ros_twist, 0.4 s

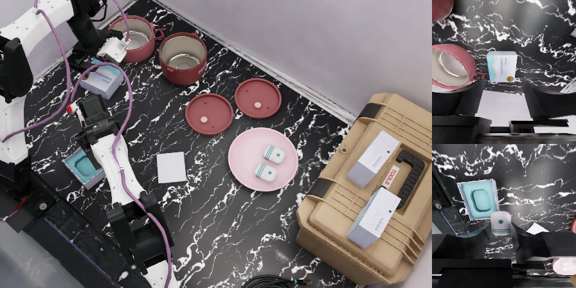R 201 153 85, 7 42 -90, 98 -19 -1, 46. L 384 383 114, 5 -30 -95, -98 -20 1, 91. Camera -17 -356 1131, 37 27 -89, 63 -77 3

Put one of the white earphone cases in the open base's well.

right_twist: {linear: {x: -0.045, y: 0.040, z: -0.017}, angular: {x: 0.00, y: 0.00, z: 0.19}}
right_gripper: {position: 0.040}
left_twist: {linear: {x: 0.000, y: 0.000, z: 0.000}, angular: {x: 0.00, y: 0.00, z: 0.00}}
left_gripper: {position: 0.092}
